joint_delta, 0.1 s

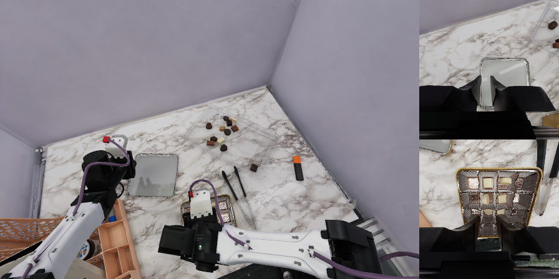R joints 63 104 75 -51 28 69, 207 -13 77, 48 -8 -87, -16 -99 1, 40. L joints -14 113 72 9 6 4, 516 169 96, 80 -29 -53, -35 -94 0, 26. Camera 125 -10 756, 50 -17 -85, -34 -94 -1

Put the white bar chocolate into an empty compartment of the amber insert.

R436464552450481414512 L500500500500500500501
